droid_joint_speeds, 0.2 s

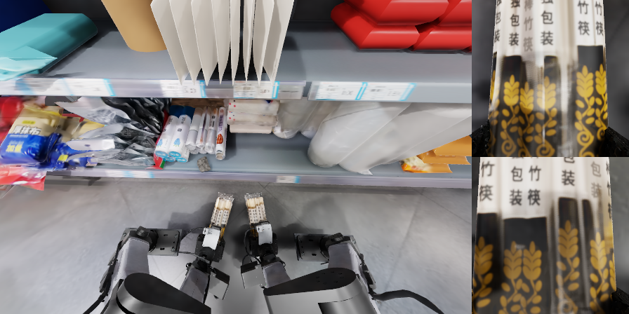R joints 107 129 32 1 33 102, 35 -101 41, 56 7 -83, 12 -99 0, 68. L joints -112 129 31 1 -35 -103, 18 104 40, 56 -12 -82, -21 -98 0, 68. Camera 36 5 740, 50 2 -87, 3 -100 0

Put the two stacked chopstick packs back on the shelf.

[0.00, -0.32, -0.05, -0.28, 0.02, -0.01, 0.71, 0.00, 0.00, 0.00, 0.00, 0.00, 0.00, 0.71]
